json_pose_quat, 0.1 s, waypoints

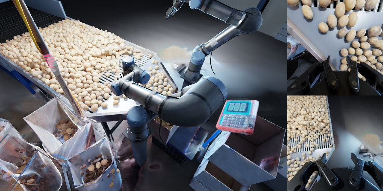R 376 -447 638, 50 1 -87, 1 -100 -1, 87. L 193 230 321, 0 0 -100, 20 -98 0, 59. Camera -318 678 1110, 43 -48 -76, -75 -66 -1
{"right": {"position": [0.376, -0.447, 0.638], "rotation": [0.006, -0.966, -0.001, -0.257], "gripper": 0.087}, "left": {"position": [0.193, 0.230, 0.321], "rotation": [0.002, 0.995, 0.102, -0.001], "gripper": 0.059}}

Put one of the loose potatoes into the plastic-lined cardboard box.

{"left": {"position": [0.125, 0.178, 0.281], "rotation": [0.001, 0.996, -0.093, -0.002]}}
